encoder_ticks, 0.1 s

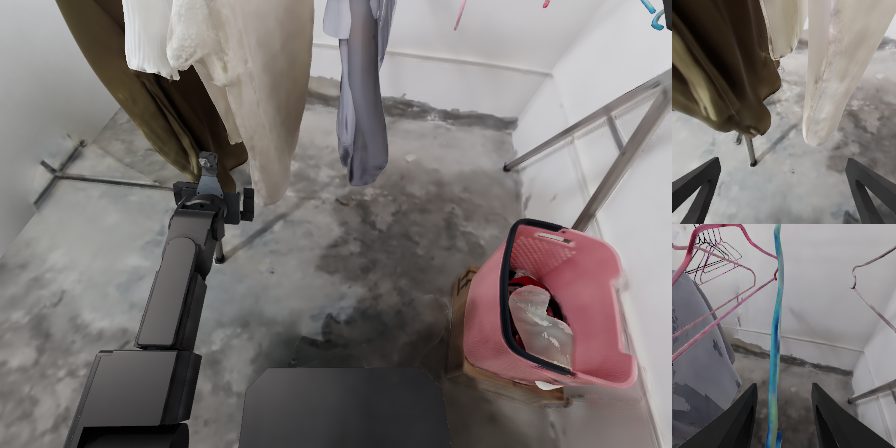R joints -24 36 -8 -109 -39 -2 54, 626 -371 1156, 98 8 -18, 8 -100 1, 42. L joints 5 -8 -1 86 -1 -1 -33, 604 264 790, 84 7 -53, -1 -99 -16, 99. Torso joints 60. Base. Camera 220 24 1306, 50 0 -86, 0 -100 0
1771,2458,1962,804,1600,2028,2665,42,2105,1953,2040,3027,2041,2040,1668,99,60,0,0,2048

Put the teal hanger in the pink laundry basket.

1763,2456,1968,815,1603,2030,2662,41,2105,1953,2040,3027,2041,2040,1668,99,60,0,0,2048
